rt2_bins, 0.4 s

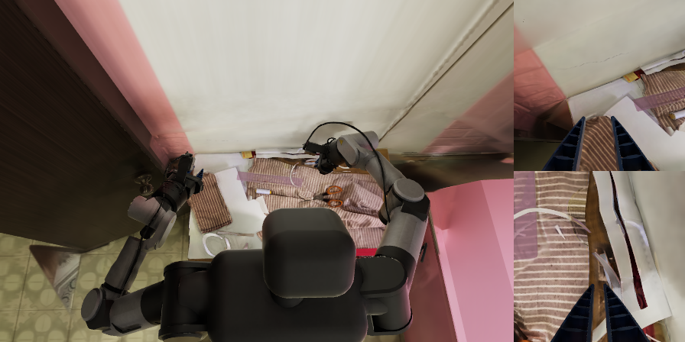R 472 -181 38, 9 33 -94, 97 -25 0, 11. L 404 266 191, 73 -29 -62, -37 -93 0, 29. Camera 10 47 1307, 33 1 -94, -2 -100 -2

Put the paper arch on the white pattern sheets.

0 125 116 161 128 128 128 233 128 128 128 128 128 128 179
